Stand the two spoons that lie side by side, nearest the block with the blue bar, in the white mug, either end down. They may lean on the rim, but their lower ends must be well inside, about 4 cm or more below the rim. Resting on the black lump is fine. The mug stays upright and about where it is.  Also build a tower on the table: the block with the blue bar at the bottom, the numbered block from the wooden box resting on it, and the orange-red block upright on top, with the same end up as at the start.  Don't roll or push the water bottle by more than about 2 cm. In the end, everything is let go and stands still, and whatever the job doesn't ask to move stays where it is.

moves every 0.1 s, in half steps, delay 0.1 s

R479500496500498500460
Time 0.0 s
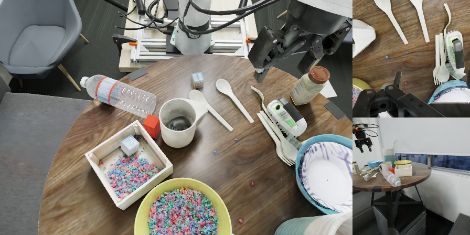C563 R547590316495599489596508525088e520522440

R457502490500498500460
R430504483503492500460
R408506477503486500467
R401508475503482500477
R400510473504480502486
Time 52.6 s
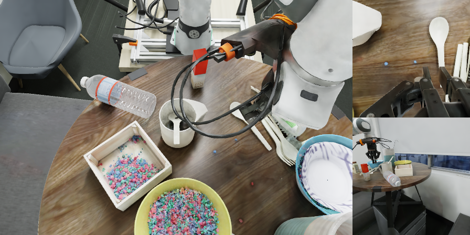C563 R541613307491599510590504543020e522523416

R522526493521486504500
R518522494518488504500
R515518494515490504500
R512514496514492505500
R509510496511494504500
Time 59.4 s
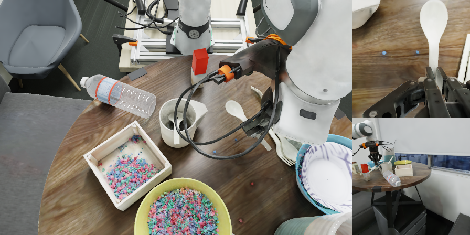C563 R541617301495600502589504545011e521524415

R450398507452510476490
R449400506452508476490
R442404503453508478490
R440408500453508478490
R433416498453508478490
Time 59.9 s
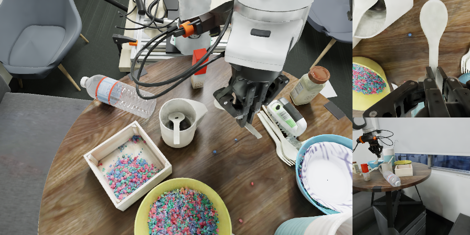C563 R530599299506595470593505536011e521522436

R428424497450508477490
R428440497454506479490
R436456498461504482490
R457470500471502484490
R470476497479500488490
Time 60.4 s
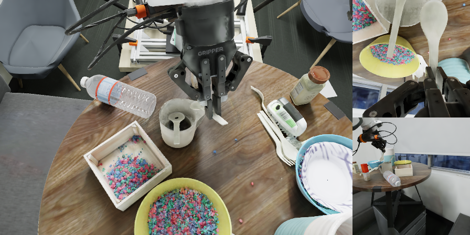C563 R514588297513582444597503526011e519523449

R479480496483496490490
R485480494485496494490
R488480494488494494490
R492480493491494494490
R499480496491494494490
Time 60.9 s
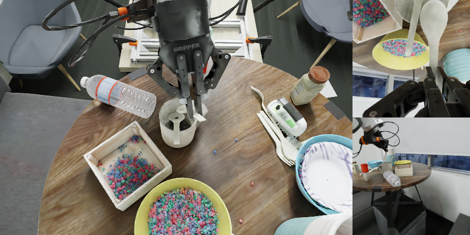C563 R507587296514576437597501523011e517524452

R499484496494494495490
R499486496495494496490
R498488497495492496490
R499488496495492496490
R506488495495492496490
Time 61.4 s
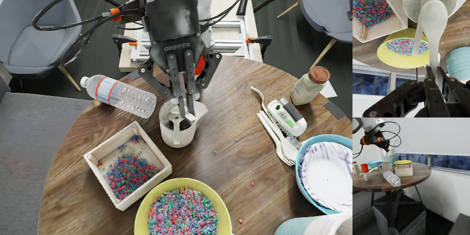C563 R503587296515575435597501523011e516524452

R511488494496494498490
R514486495496494498490
R515486494496494498490
R515484494498492497490
R512486496498494497490
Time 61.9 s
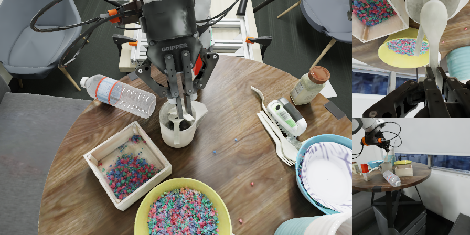C563 R503587296515574434597501523011e515524452

R506488495
R502490496
R500494497
hold
hold
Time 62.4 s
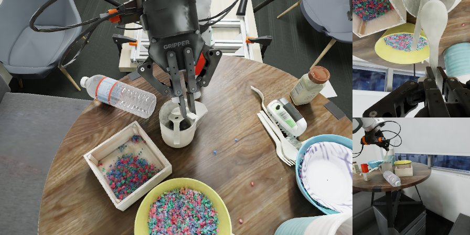C563 R504585296517573433597500525011e515524452

hold
hold
hold
hold
hold
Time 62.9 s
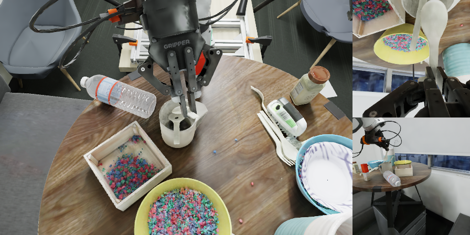C563 R505585296518573434597500526011e515524452

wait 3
R498520504
R497538510
R495554516
R494564522
R496560521
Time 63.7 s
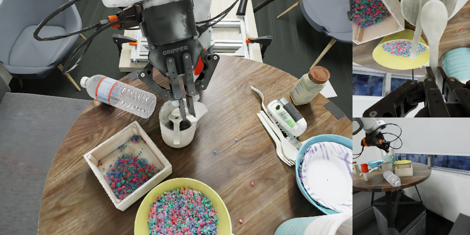C563 R504590297519574436596498526011e514524451

R497552520
R499540516495502504490
R498528511495502504490
R499516508495502504520
R498510507494502502520
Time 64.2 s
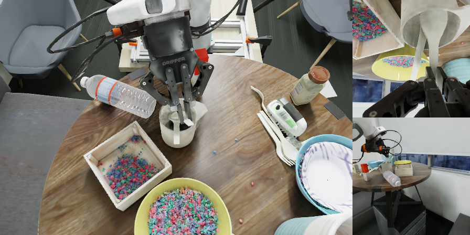C563 R504598299519575436596498526011e513524451

R498504504494502502520
R498504504494502502511
R499504506
R499504506
R500504507
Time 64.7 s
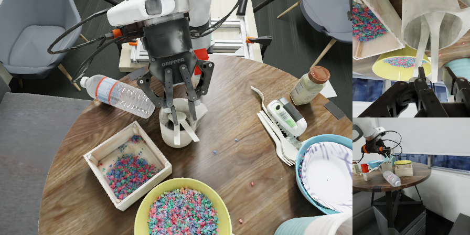C563 R503599299518574435597499526031e512524451

R502500506
R502496506
R501494504
R500496503
hold
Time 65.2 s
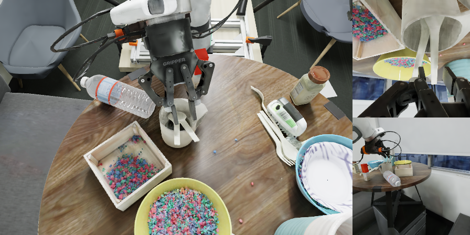C563 R503599300517573434597500526031e512524452

hold
hold
R498484507
R496468515
R495440524503500500540
R491420532503500500540
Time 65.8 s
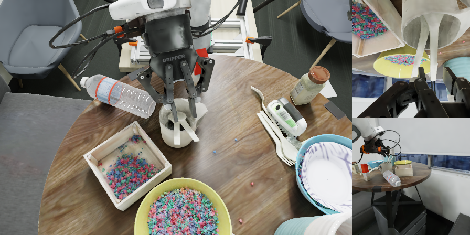C563 R503597300518572433597500526032e512525454

R492414529506502501540
R492418523506502501540
R494436515506502501536
R493454508508504501527
R494476505508504501518
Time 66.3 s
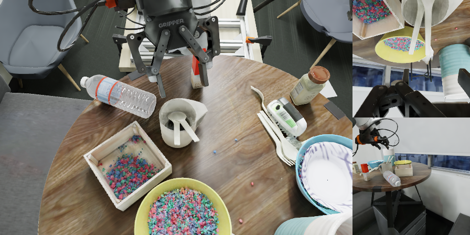C563 R503581304520570431596500528079e514527462

R494490502510504503509
R493498500510504503500
R493502500510504503500
R491502502510504503500
R491502502510506503500
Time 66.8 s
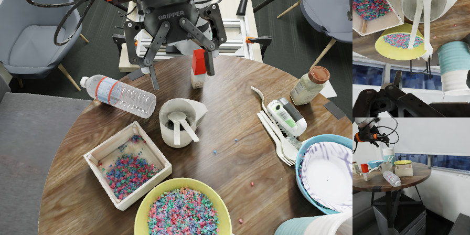C563 R503580304520571432596500528088e515527463

R492500499508504501500
R495500496506504501500
R496502495
R498504494
R500504497
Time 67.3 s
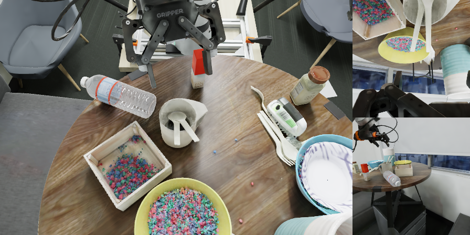C563 R502580305517573434597500525088e517527462

hold
hold
hold
hold
hold
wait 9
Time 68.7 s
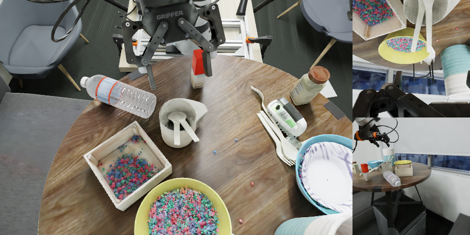C563 R502580304517573434597500525088e517527462

done
